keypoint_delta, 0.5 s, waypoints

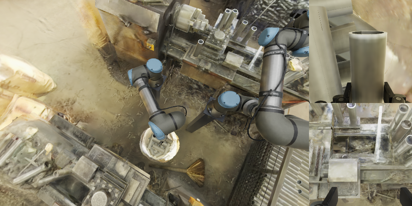R 720 674 645, 23 89 41, 88 -1 -48, 88. L 108 1518 163, 18 98 5, 52 -14 85, 45. Camera 2007, 0 94 34, 100 0 0

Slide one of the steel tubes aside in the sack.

L500503498478505466520494534
